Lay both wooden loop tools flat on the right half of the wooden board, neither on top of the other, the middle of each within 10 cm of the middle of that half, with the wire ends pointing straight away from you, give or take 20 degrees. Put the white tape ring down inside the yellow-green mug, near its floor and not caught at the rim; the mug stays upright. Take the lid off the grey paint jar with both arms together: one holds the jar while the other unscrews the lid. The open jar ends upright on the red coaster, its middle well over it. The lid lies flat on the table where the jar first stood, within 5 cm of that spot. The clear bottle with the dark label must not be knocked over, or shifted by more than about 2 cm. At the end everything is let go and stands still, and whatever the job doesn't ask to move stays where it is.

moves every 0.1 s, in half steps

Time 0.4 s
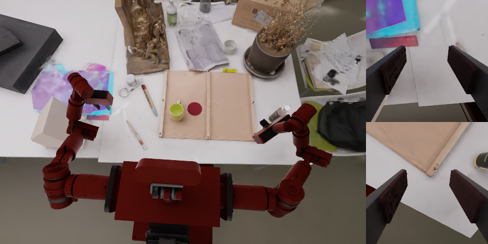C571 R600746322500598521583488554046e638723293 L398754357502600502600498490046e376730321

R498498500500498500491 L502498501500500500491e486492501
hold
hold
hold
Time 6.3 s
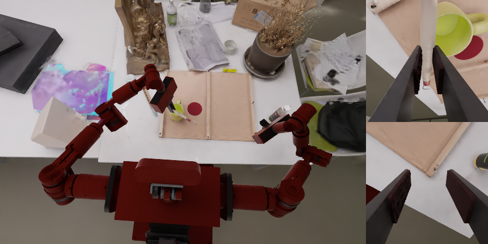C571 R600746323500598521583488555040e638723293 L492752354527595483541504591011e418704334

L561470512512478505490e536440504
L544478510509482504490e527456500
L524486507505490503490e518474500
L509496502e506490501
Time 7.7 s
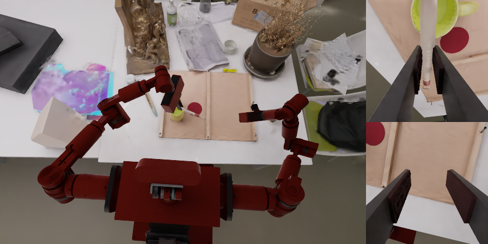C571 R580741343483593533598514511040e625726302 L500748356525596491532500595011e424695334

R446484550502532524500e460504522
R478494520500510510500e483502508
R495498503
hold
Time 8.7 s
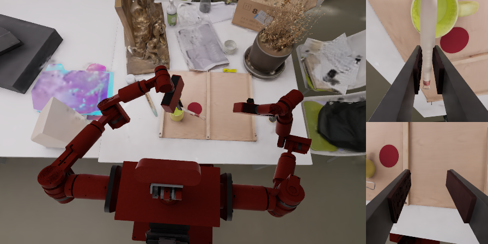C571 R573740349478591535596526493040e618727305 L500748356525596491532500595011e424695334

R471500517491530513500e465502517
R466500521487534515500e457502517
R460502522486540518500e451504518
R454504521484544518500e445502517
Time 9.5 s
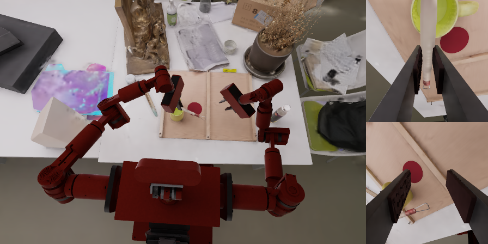C571 R554742357477594527561535429040e595727312 L500748356525596491532500595011e424695334

R439512502474554512500e428496509
R438514499476554510500e427496503
R437514495475552508500e426496501
R439514488477550506500e428494499
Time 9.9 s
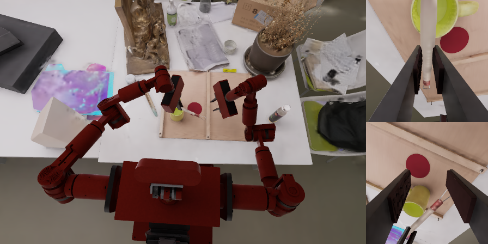C571 R541745356479596518524523406040e580726313 L500748356525596491532500595011e424695334

R442512483478548503500e431492496
R444512483478546501500e435492493
R448512480481542498500e440490492
R454510478483538496500e446492490
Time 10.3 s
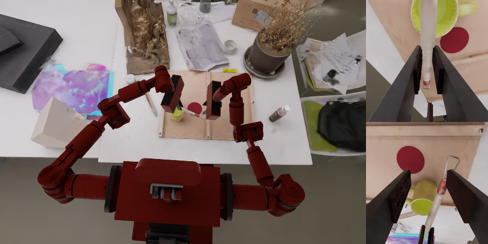C571 R530747353483598510490508401040e567724312 L500748356525596491532500595011e424695334

R462510478485534496500e453492491
R467508481489528497500e461494491
R473506484491522496500e469496491
R480504486493516498500e476496493
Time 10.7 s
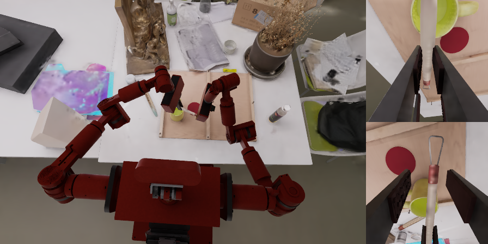C571 R524749349487599505471501404040e560723310 L500748356525596491532500595011e424695334

R490502492498508499500e486498495
R497500497e496500499
hold
hold
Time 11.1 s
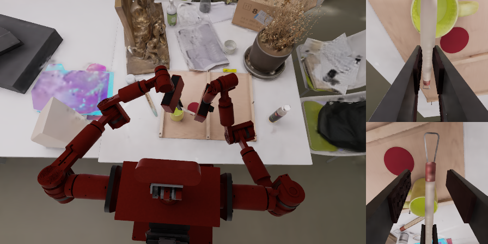C571 R523749349487599504469500405040e558723310 L500748356525596491532500595011e424695334

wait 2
R484512504e493502496
R459534510e481506488
R455540511e478506485
R478520503e488504493
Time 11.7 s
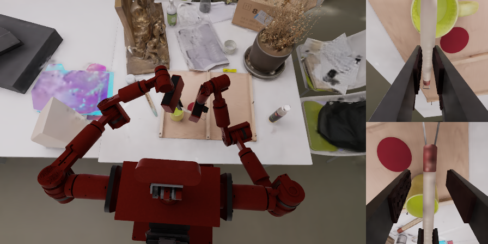C571 R517754350488599504469500405040e556724308 L500748356525596491532500595011e424695334

R496504499
hold
hold
hold
R500500500500500500460
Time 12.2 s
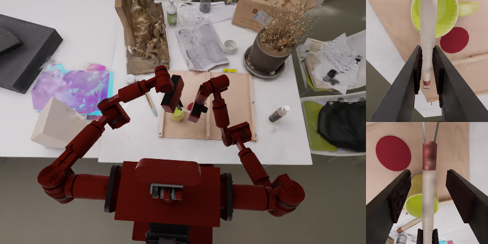C571 R516755350488599504469500405032e555724308 L500748356525596491532500595011e424695334

R500500500500500500460
R500500500500500500476
R500500500500500500488
R500500500500500500488
R500500500500500500488
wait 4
L500498500500500500529
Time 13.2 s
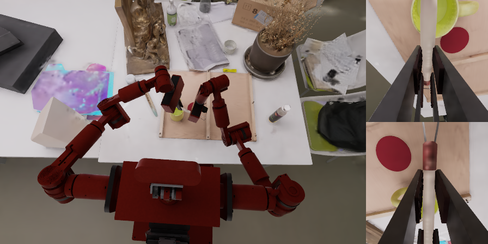C571 R516755350488599504468500405013e555724308 L500748356525596491531501595016e424695334

L500498500500500500529
L500488500500500500519
L500476500e515506492
L500470500e517504492
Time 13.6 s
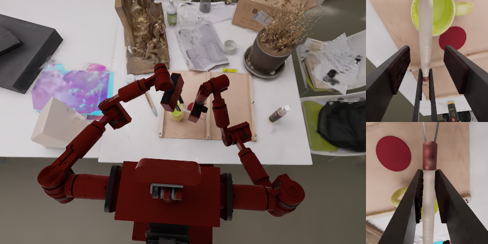C571 R516755350488599504468500405013e555724308 L500745356526596491531500595040e425694334

L501472498
L500474500
L500476500
L500488500
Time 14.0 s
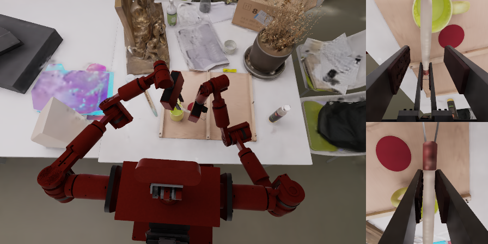C571 R516755350488599504468500405012e555724308 L500740356526596491531500595040e426692333

hold
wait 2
R500502502e500500500
R503504503500496500490e502500501
R508506508501490498490e507500502
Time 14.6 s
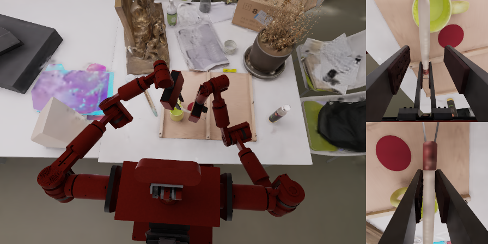C571 R517755350488599504471500404012e556724308 L500740357526596492531500595040e426692333

R512510514503484497490e511502503
R514512517503480497490e515504504
R519514520505478497490e518504506
R524518523505474497490e522506505
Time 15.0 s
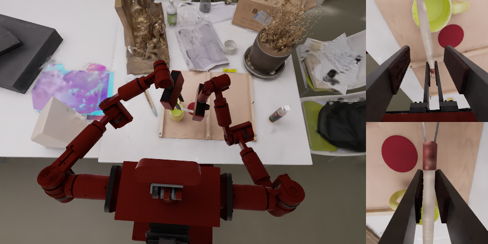C571 R520758354490599505487504401012e559724309 L500740357526596492531500595040e426692333

R527522526505470497490e524506507
R532522529507466494490e526506506
R534524531507464494490e529506508
R536526530505464495490e531506507
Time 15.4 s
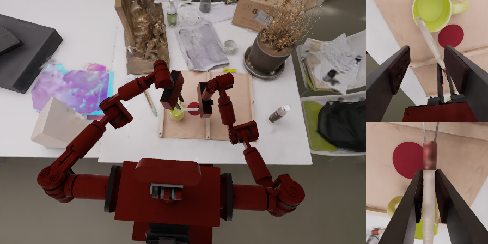C571 R527762360492599508514509401012e564725311 L500740357526596492531500595040e426692333

R540526531505462495490e532506507
R543528533506460492490e534506506
R547530532506458492490e534506506
R549530531506458492490e536506504
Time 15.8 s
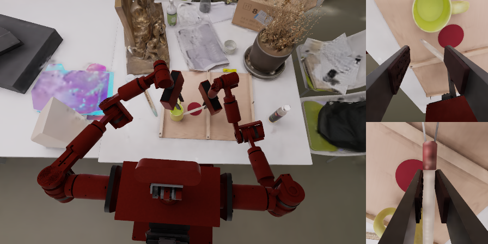C571 R536768367494599510544511411012e571727312 L500740357526596492531500595040e426692333

R549530531504458493490e536506504
R550530529504458491490e536504504
R554528528504458491490e535506502
R554528526504458493490e535506502
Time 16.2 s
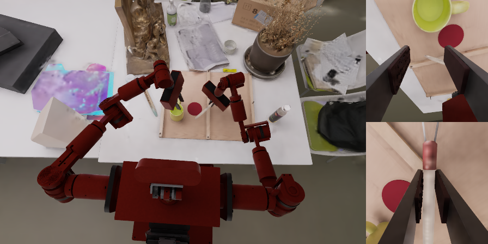C571 R547774373497599511572510431012e579728312 L500740357526596492531500595040e426692333

R553528524504460493490e537506499
R553528522502462491490e535502500
R552526520502464491490e531502501
R550524519502466493490e531502499
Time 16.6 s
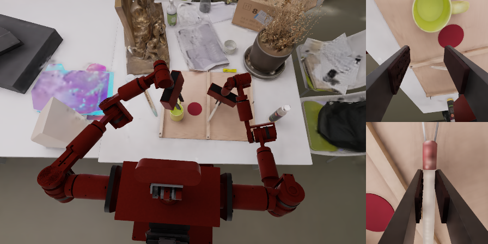C571 R558780377500599513589506455012e586729312 L500740357526596492531500595040e426692333

R547522517501468494490e529502499
R545520514501472494490e525500500
R540518513502476493490e524502498
R536516512501478494490e522502497
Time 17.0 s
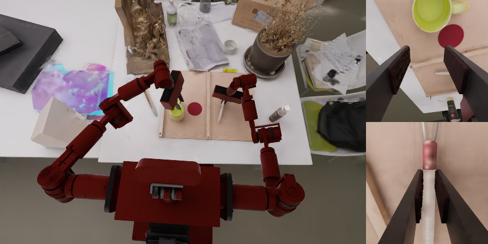C571 R566784380502599514597502474012e591729312 L500740357526596492531500595040e426692333

R531514509501480496490e516500498
R524510507501484498490e514502497
R517508504500490498490e510500500
R511504502e504498501
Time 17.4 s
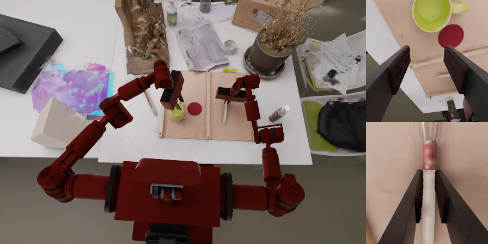C571 R571786381502599514599500484012e593729312 L500740357526596492531500595040e426692333

R504502501e502500500
hold
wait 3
R502508501
R502516501
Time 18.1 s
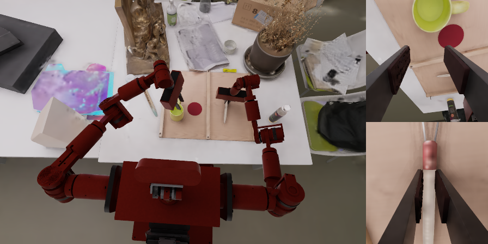C571 R571787382502599514599500484012e594729311 L500740357526596492531500595040e426692333

R500510500500498500528
R500502500500498500528
R500488500500500500518
R500476500e486498501
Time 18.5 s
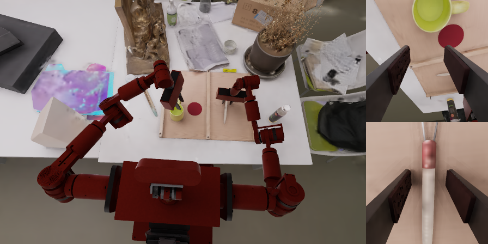C571 R572787382502599514599500485040e594729311 L500740357526596492531500595040e426692333

R500472500e484498502
R498476499
R500476500
R500474500
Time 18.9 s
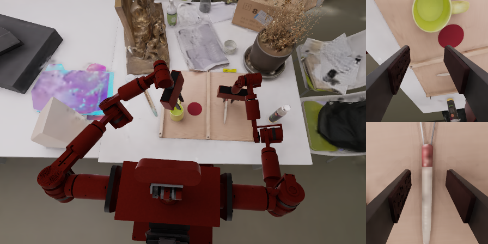C571 R572782381502599514599500485040e592728312 L500740357526596492531500595040e426692333

R500476500
R500486500
R500496500e489502498
Re491504498
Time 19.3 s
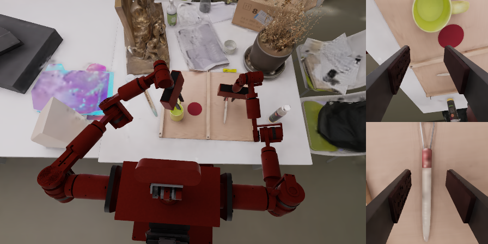C571 R572778382502599514599500485040e591727313 L500740357526596492531500595040e426692333

hold
hold
hold
hold
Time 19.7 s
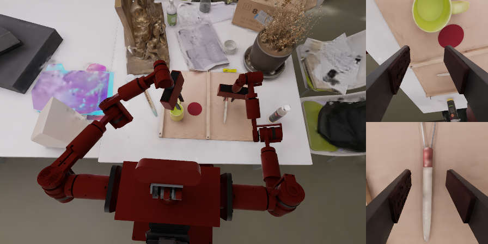C571 R572779382502599514599500485040e591727313 L500740357526596492531500595040e426692333

hold
L497504503502502501500e498504500
L486516512507508504500e496514499
L471530525514516507500e494528499
L457544535521522511500e489542497
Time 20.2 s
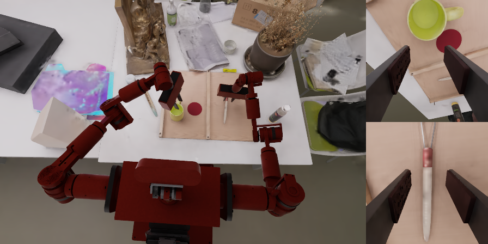C571 R572779382502599514599500485040e591727313 L496744359521598497540494591040e426696333

L446554542524528515500e486550495
L437560546525534519500e486556491
L431560546528536522500e485562487
L426556543527536526500e484566483
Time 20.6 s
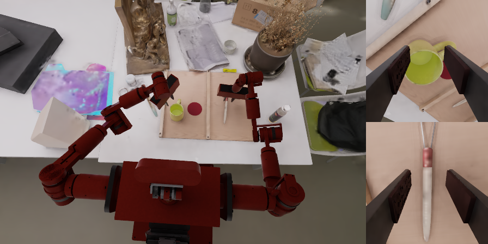C571 R572779382502599514599500485040e591727313 L483756369508599513564485575040e423708331

L423552539525536527500e483566481
L426546532523536527500e482566478
L426540526520534530500e484562475
L432532518515530529500e486554475
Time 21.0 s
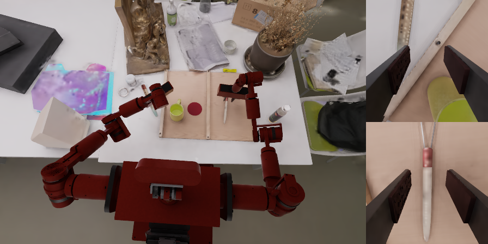C571 R572779382502599514599500485040e591727313 L467765376493596529584490553040e419721326

L441526512512524524500e484548477
L450520508511518520500e487540479
L462514505508514517500e490530484
L478506501502508510500e496516491
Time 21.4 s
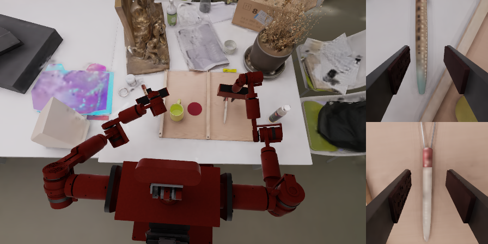C571 R572779382502599514599500485040e591727313 L458768377484592536591499541040e417728323

L492502500e499506496
hold
hold
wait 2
L499526502e494512493
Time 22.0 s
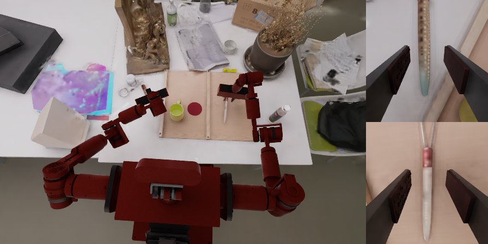C571 R572779382502599514599500485040e591727313 L457769377484592536591500541040e416730322

L494582508e481534480
L487622505500498500500e472548470
L485604499e477540473
L493548498e489518488
